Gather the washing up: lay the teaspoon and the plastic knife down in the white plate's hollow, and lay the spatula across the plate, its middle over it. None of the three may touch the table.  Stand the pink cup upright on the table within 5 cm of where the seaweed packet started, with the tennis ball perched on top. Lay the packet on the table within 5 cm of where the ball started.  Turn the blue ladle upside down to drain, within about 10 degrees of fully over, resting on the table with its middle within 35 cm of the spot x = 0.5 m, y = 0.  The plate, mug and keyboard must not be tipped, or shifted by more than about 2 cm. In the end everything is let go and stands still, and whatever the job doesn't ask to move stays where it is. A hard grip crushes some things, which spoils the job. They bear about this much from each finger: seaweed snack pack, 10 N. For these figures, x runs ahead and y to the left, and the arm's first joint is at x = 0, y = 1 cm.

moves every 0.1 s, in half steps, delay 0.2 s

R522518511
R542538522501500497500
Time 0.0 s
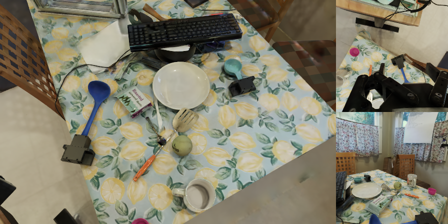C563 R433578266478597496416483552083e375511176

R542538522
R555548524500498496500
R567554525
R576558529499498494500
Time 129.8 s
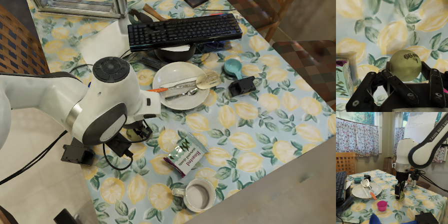C563 R473668318501600502424499565062e418530242

R491464480
R490478478
R490482478
R490482478
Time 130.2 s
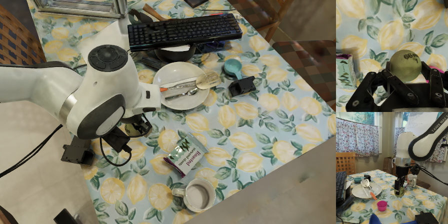C563 R473663318500600502424499565062e417527239

R491482480
R493484483
R494488490
R497494495
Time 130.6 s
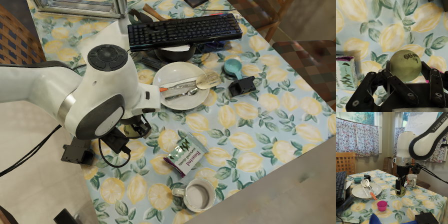C563 R472661316500600501424499565062e416526238

hold
R503504501
R504506503
R504504503
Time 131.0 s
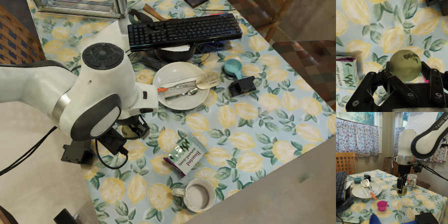C563 R471660315500600500424500565062e415525237

R503504505
R503504505
R503504505
R503504505
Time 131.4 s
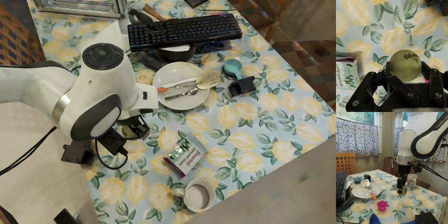C563 R472660315500600500424500565062e415525237

R503504505
R503504505
R503504505
R503504505
R503502505
R503502505
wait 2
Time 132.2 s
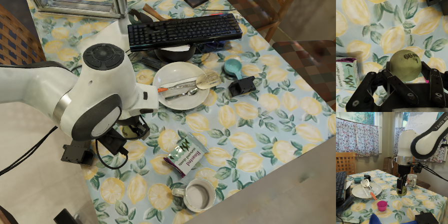C563 R472660315500600500424500565062e415525238

hold
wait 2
R492496530
R485494559
R482494563
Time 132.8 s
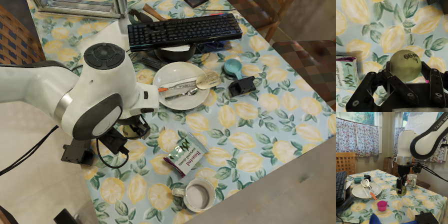C563 R472660316500600500424500565062e415526239

R479498574
R480500578
R482502579
R482506586
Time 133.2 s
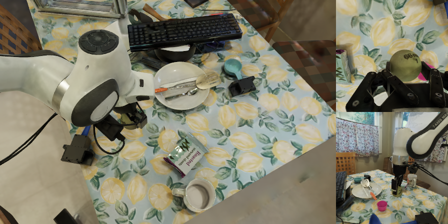C563 R469659327501600502424500565062e415528242

R483508588
R483510585
R487518574
R490524560
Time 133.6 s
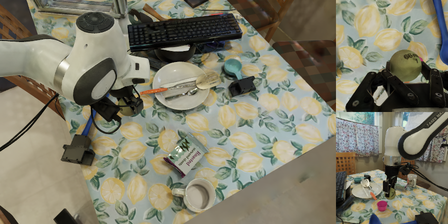C563 R465660341501600502424500565062e415534249

R494526547
R498522533
R500522521
R499520510
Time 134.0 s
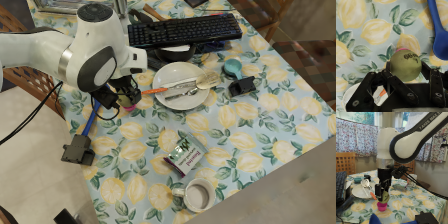C563 R464663347501600501424500565062e415539253

R497518504
R497514502
R497514504
R497514504
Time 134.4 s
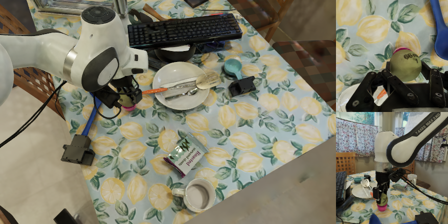C563 R465666348501600501424500565062e416542255

R497516504
R497510504
R498506505
R499506503
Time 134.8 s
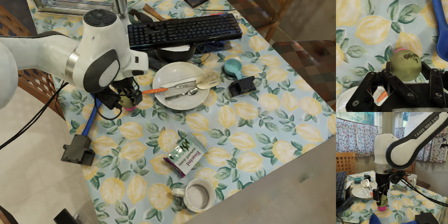C563 R464668348501600500424500565062e416543256

R499506503
R499506503
R499506503
R499506503
R499506503
R499506503
R499506503
R500506500501502502522
R500504500501502502522
R500504500501500502522
R500502500500500500515
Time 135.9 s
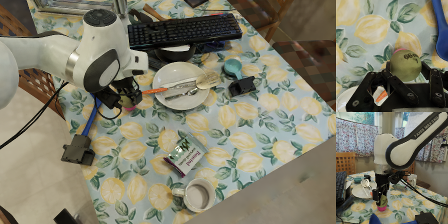C563 R464668348501600500425500566069e416543256

R503494501502500499506
R503490501
R502490499
R499492498
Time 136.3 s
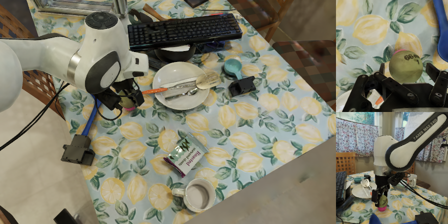C563 R464670349500600500425500566083e417544256

R498492497
R497494495
R497494495
R497494495
R494468490
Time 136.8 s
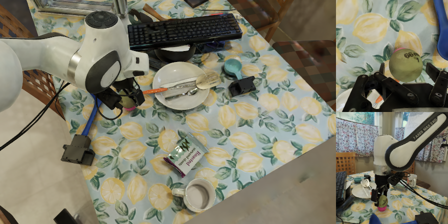C563 R465669349501600501425500566083e417544256

R493442483500496500500
R487442473503480498500
R482452460505464497500
R477470446507452496500
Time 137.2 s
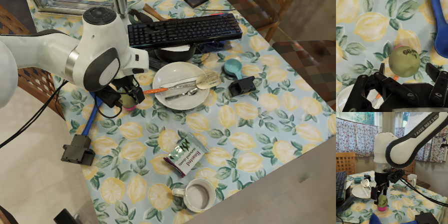C563 R465664350502600503424500565083e416541254

R476486440510446497500
R476492438511444496500
R477494435512442493500
R477492435512442493489
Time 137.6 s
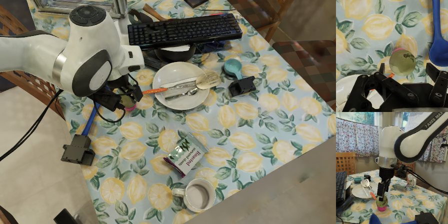C563 R462660344502600508411498545083e415534248

R474490434512442493489
R474490434513442495491
R475490436514442497500
R477492439514444501500
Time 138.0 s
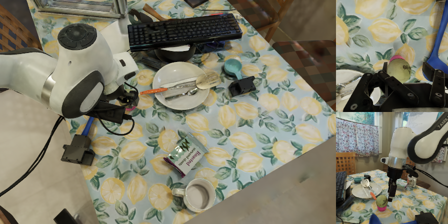C563 R459659337502599515402499518072e416528241

R478492441514444504500
R480492445514444504500
R480494447515444503500
R480494447515444503500
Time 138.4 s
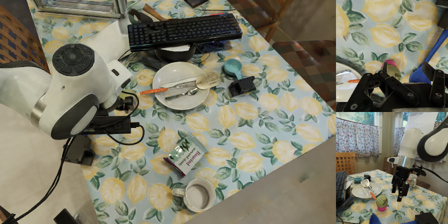C563 R456659329496598521401498489072e418524234

R478496448516446505500
R480496447516446505500
R480496447516446505500
R480498447515444503500
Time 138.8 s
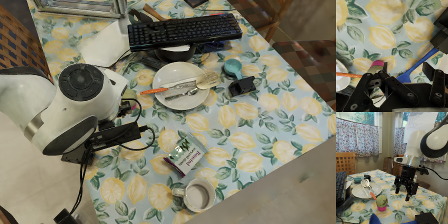C563 R452658322486595527409498459072e421521227

R477498446515444506500
R475496447513444507500
R475496447512444509500
R476496449511444512500
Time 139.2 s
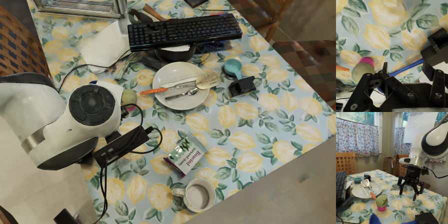C563 R450659315476593528424500435072e423520222

R474496450510446513500
R475496452509446516500
R476496456509446516500
R478496462511448515500
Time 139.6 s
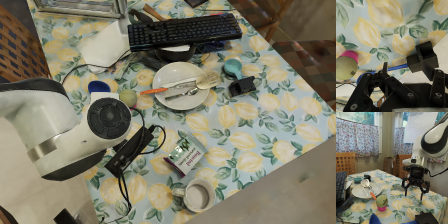C563 R446659307466591523442499419072e424520219

R484496468510452513500
R488498475509458511500
R495498487506472510500
R496500493506476510500
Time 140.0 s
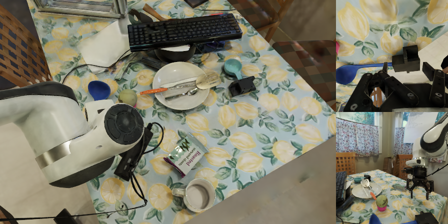C563 R443659301457589516463499407072e426520217

R494502494506478510500
R494504494506476510500
R495504491506476510500
R495504491506474510500
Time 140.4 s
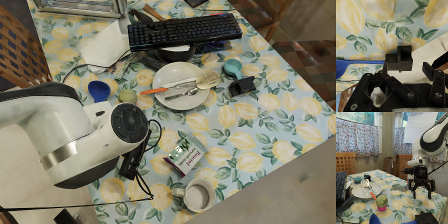C563 R442659298453588512473499404072e426520216

R498502497506482510500
R502502503505488509500
R502502508505492509500
R502502508504494507500
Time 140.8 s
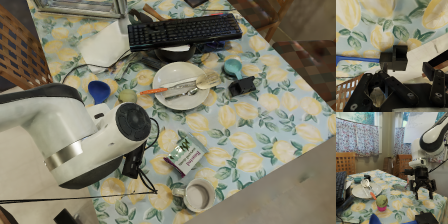C563 R441659296451587509481500402072e427521216

R502502508504496507500
R502502508504496507500
R502502508503498505500
R501502506
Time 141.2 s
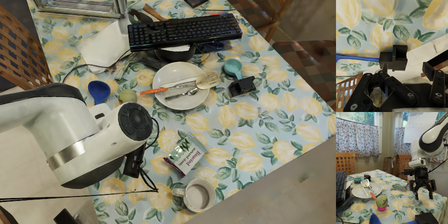C563 R441659296449586509483500401072e429521216

R500502504
hold
hold
hold
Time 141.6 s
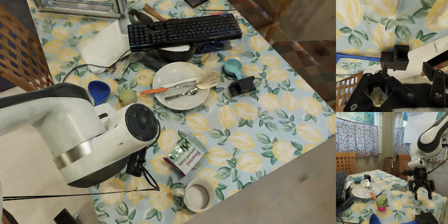C563 R442660297448585510483501401072e430522216

hold
hold
hold
hold
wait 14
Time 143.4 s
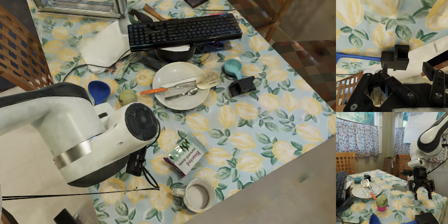C563 R441659297448585509483501401072e430522216

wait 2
R489524501500502500500
R478548501498506501500
R471564502
R470570508
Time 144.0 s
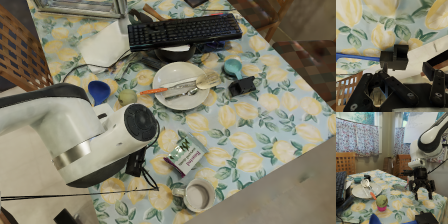C563 R440660296448585509483500401072e430523217

R476570514
R481568515
R485564515
R487562514
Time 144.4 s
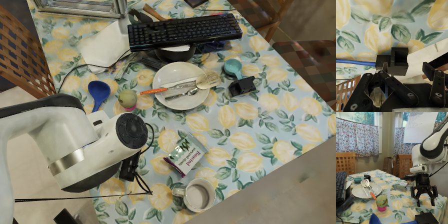C563 R435669296448585510481500402072e433525219

R492552514
R493546513
R498538513
R500532512
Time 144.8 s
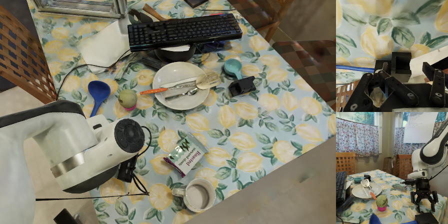C563 R434674296448585510481500402072e436528220

R501530511
R501530511
R502526512
R502524512
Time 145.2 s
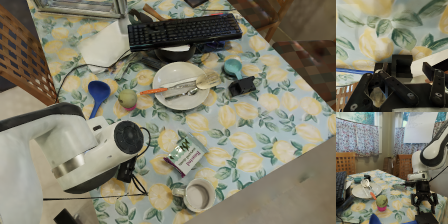C563 R433676296448585510481500402072e437529221

R504522511502500499460
R504520511502500499460
R504520511502500499460
R503518510500500500460
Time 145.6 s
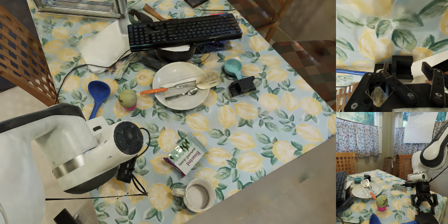C563 R433677296448585510481500402055e438530221

R502512508500500500460
R502510508500500500460
R501510506500502500460
R501510506500502500460
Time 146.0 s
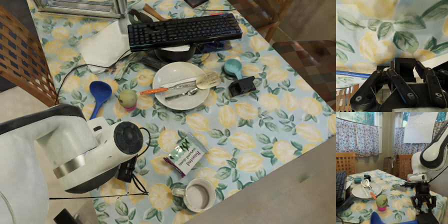C563 R433678297448585510481500402045e438530222

R501510506
R501510506
R501510506
R501510506
R501494506
R501480506
R501458506
R501436506
R499416503
R496402500
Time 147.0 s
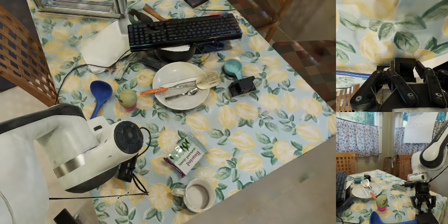C563 R434676298449585510481500402045e437529221

R495418496
R495440491
R491460489
R488474486
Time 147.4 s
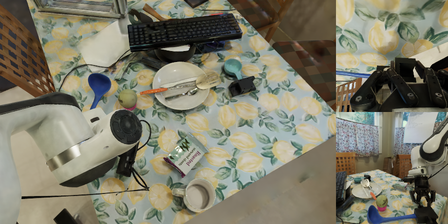C563 R435667299450586510481501402045e432525220

R490482490
R493488492
R498492497
R500496500
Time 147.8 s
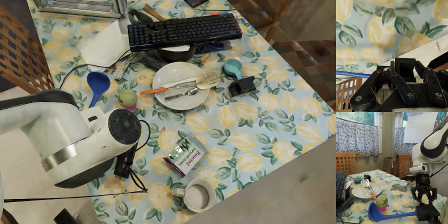C563 R434665298448585510480500402045e430523218

hold
hold
hold
hold
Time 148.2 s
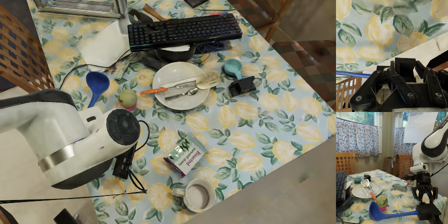C563 R433664297448585510480500402045e429522218

R506472499498502485490
R513444495494506469490
R517418490492510454490
R519402485489514444490
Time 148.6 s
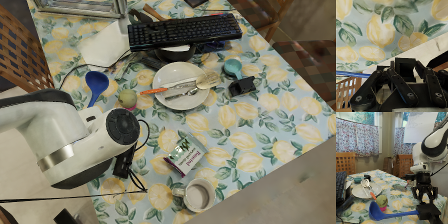C563 R434661298453587510480501402045e422519217

R522404478488516438490
R527410474489516435490
R533426468488516433490
R539440467486516434490
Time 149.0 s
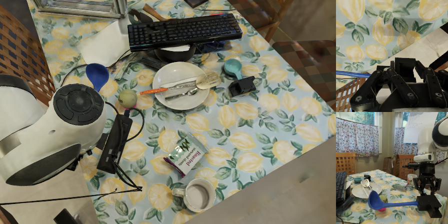C563 R436649297473596508476502403045e406512214

R543454467487518436490
R545462470488518438490
R547470474491516439490
R551472476492516440490
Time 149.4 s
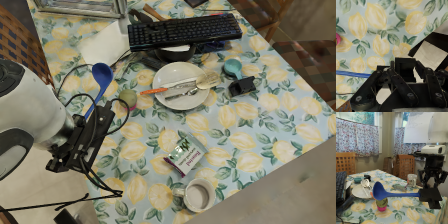C563 R442641290506600499469501405045e386509210

R555476476490516441490
R556478478490516441490
R556484482490516441490
R555486483489514444490
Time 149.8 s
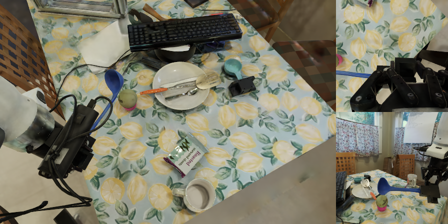C563 R448639284532594489463501407045e376510211

R551492485489514444490
R551492485488514445490
R549496489485514444490
R549498493485514444490
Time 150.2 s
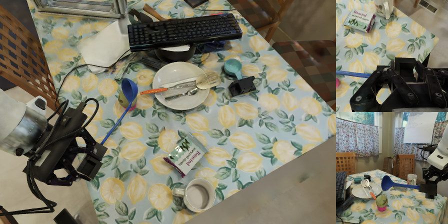C563 R454640279551583478458502409045e370513216

R548500503485512444490
R546500509485510444490
R545506514482508444490
R543510519481508442490
